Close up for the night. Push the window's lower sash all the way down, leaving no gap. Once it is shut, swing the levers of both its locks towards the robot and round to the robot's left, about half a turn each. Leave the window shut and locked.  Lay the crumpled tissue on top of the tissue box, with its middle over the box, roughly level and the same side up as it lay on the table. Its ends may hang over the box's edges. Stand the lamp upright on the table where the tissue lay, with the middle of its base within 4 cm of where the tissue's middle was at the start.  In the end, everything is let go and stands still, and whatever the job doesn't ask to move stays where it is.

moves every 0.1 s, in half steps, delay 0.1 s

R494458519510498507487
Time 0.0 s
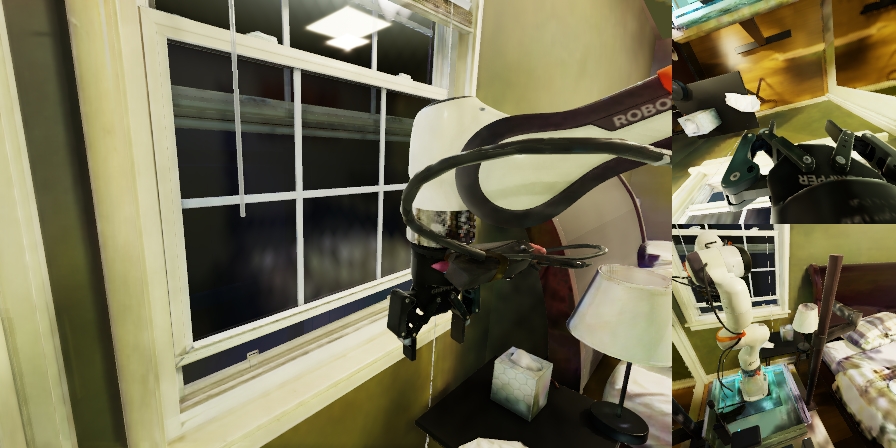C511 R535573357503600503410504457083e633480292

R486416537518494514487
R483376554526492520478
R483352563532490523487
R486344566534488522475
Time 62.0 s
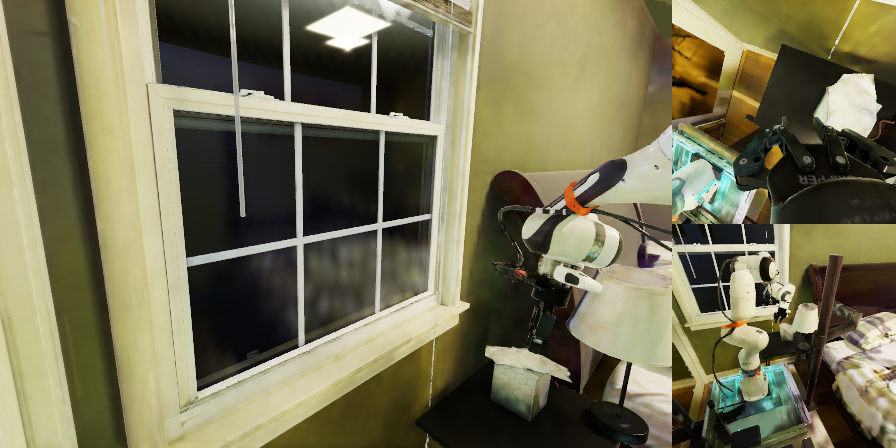C511 R618615426469594486543527586046e636489334

R476482426502502529500
R474484421503504532500
R482488413505508537500
R486490408508512541500
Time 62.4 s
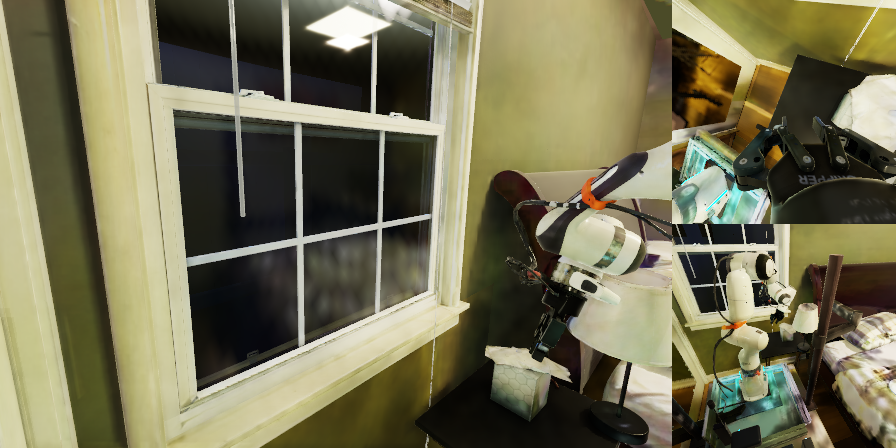C511 R612614413451586487542536583046e637485326

R496492430510508531500
R509498436515512531505
R516502439518516534505
R531512444523520537500
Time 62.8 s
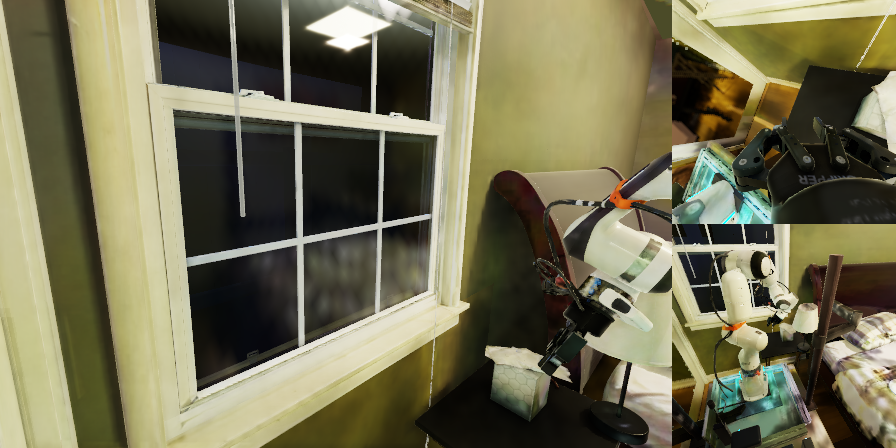C511 R611614404437578495543540581051e638483320

R549520448528524536500
R565528461531528533500
R577532470532530532500
R585536485533530525500
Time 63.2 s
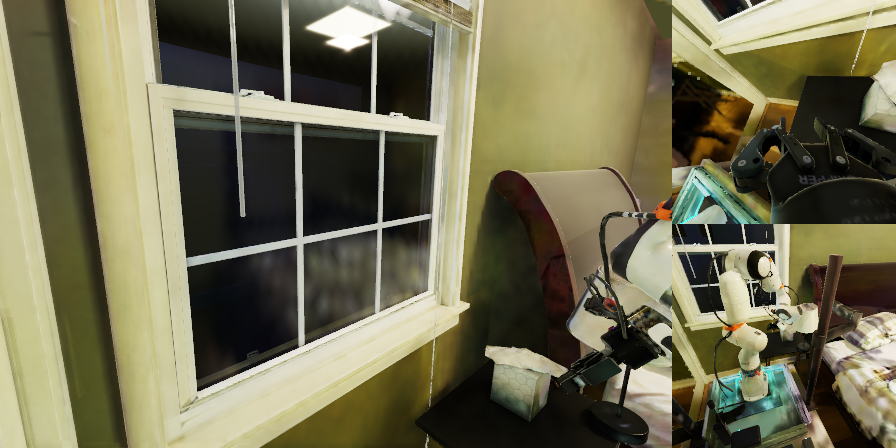C511 R618618396424564514548539579051e641483318

R591542497532530521500
R576542505527522514500
R578546511524520511500
R582552517523522508500
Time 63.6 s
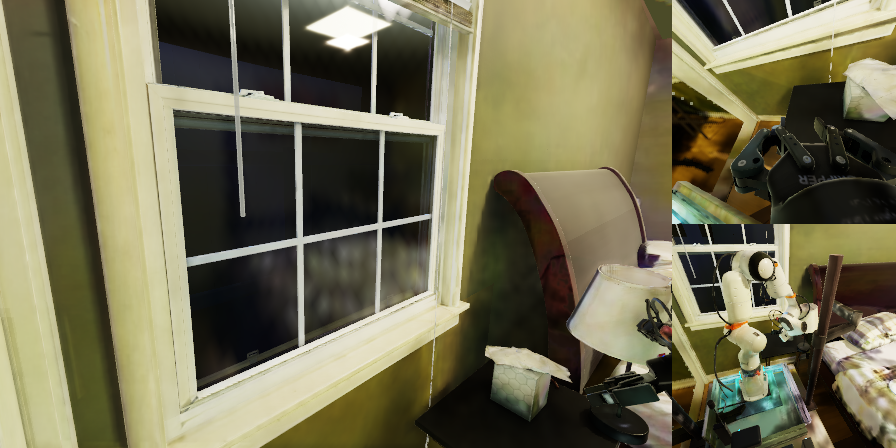C511 R630622394422553534556533576051e647484321

R583552519522522505500
R592556523523524503500
R597558528523524502500
R603560530523524502500
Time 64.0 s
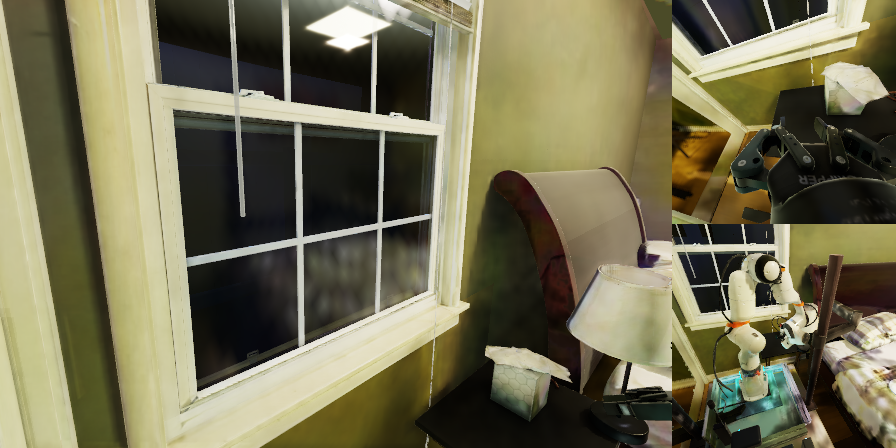C511 R640627396427546551566528570051e653488329

R604564533521524498505
R605568534519524496505
R604570533519524496500
R578558526515518496500
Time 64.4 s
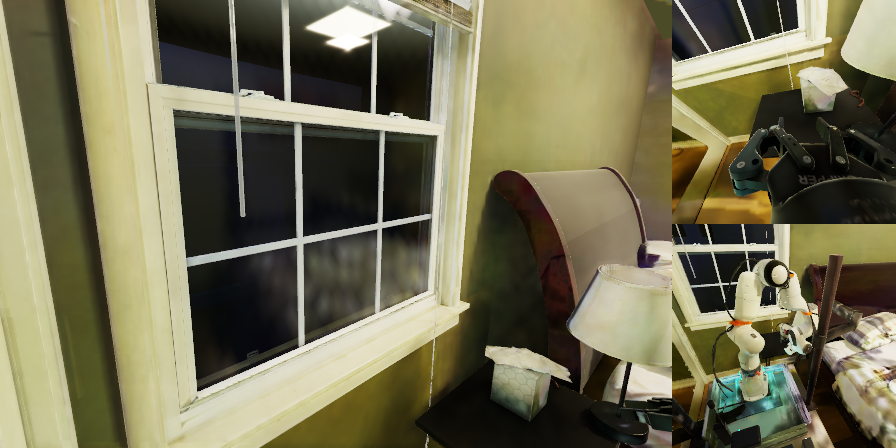C511 R654632400436540565576521562057e660493336

R578560526513518495500
R582562528514520493500
R593564532515522491500
R577556523512516492500
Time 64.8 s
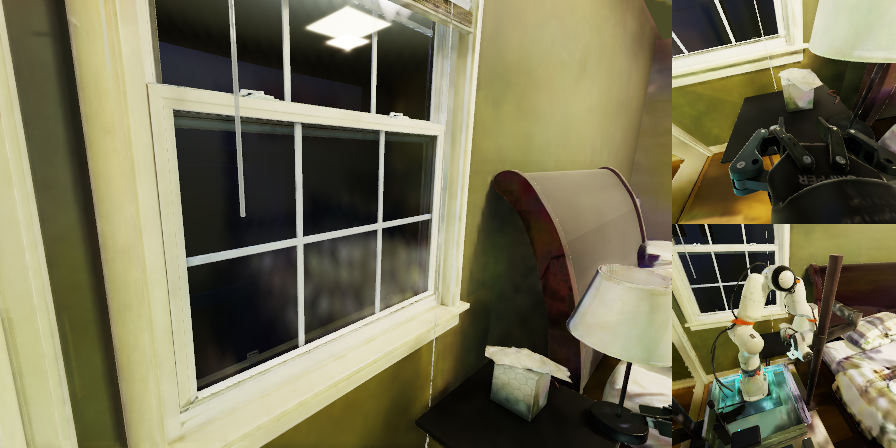C511 R665638403445536575583516553057e666499342

R577560523510518491500
R580562527511520490500
R584564528512522488500
R568558524510516491500
